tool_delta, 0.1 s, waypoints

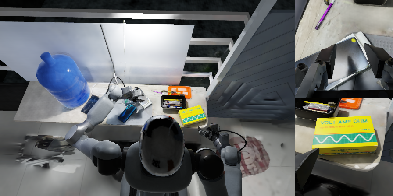R 380 1125 371, -19 59 78, 98 3 21, 98. L -48 1182 610, 63 74 23, 19 13 -97, 44. Camera 1272, -1 89 46, 100 1 0

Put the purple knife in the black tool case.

L512482520496499504492
